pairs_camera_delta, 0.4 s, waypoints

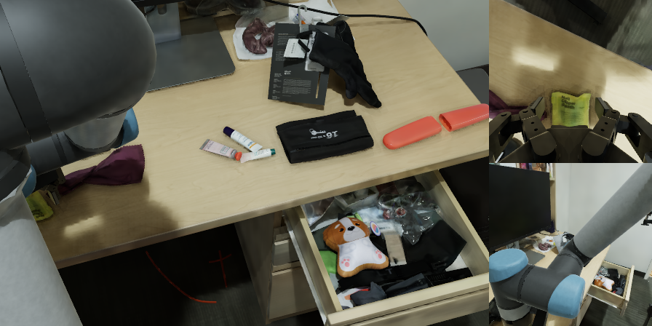R -364 82 993, 0 63 78, -76 51 -41, 74. Camera 851, 0 -63 -78

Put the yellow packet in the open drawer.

position x=+1 y=+15 z=+15 rotation rx=-0.1 ry=+0.1 rz=+0.0 grip=+1
